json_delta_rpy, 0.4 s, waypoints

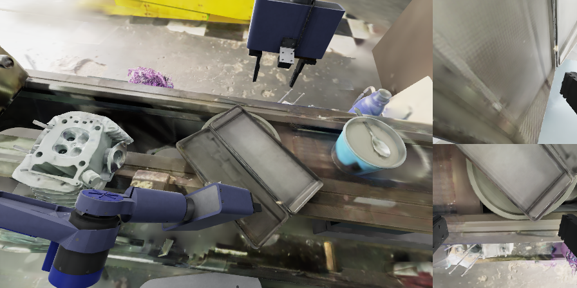R 678 -190 176, -19 4 -98, 21 98 0, 77. L 419 -99 37, 4 -73 -68, 3 -68 73, 81. Base. Head -6 60. Camera 330 -9 491, 50 -10 -86, -9 -99 7

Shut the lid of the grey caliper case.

{"right": {"position": {"x": -0.1, "y": -0.1, "z": 0.0}, "rotation": {"roll": 0.0, "pitch": 0.1, "yaw": -0.1}, "grip": 0.95}, "left": {"position": {"x": -2.3, "y": -12.0, "z": 10.2}, "rotation": {"roll": 0.0, "pitch": 0.2, "yaw": -0.2}, "grip": 0.99}}
